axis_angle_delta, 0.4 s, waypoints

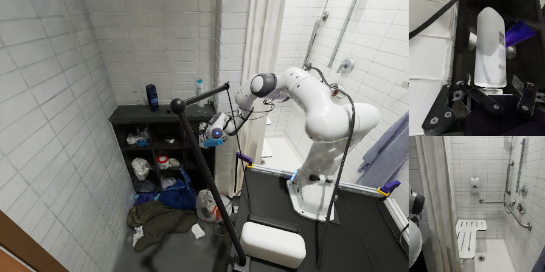R 496 615 328, 74 43 -52, -50 86 -1, 88. Camera -629 279 1121, 78 24 -58, 29 -96 0

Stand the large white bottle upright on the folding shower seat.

position: 2.7 2.1 -0.9; rotation: -0.03 0.90 0.43 1.3
